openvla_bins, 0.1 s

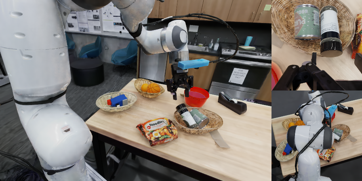R 220 34 686, 12 98 18, -92 18 -35, 70. Camera 497, 2 -87 -49

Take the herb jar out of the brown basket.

128 132 128 128 128 128 200
